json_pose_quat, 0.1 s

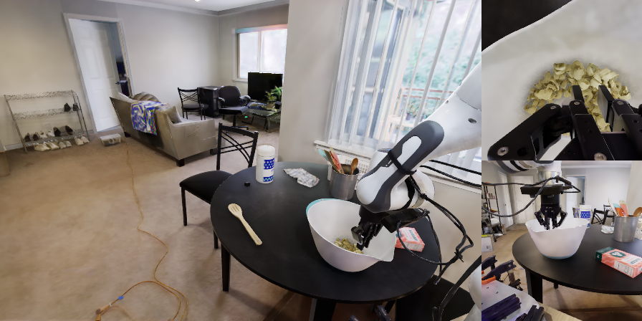R 361 -53 123, -1 0 -100, -17 99 1, 21. Camera -98 523 706, 87 -26 -41, -29 -96 1
{"arm": {"position": [0.361, -0.053, 0.123], "rotation": [0.003, 0.084, -0.996, -0.002], "gripper": 0.021}}

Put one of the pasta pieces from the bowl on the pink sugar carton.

{"arm": {"position": [0.360, -0.052, 0.084], "rotation": [-0.001, 0.084, -0.996, 0.001], "gripper": 0.018}}
